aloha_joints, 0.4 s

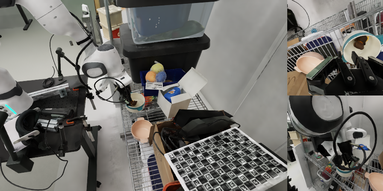R joints 1 31 -6 -124 -1 169 14, 613 -61 103, 23 -7 -97, 30 95 0, 33. Camera 613 -675 776, 9 69 -72, 99 -13 0
[0.023, 0.545, -0.113, -2.173, -0.017, 2.957, 0.239, 0.38]

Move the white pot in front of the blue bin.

[0.004, 0.639, -0.100, -2.106, -0.011, 2.985, 0.230, 0.38]
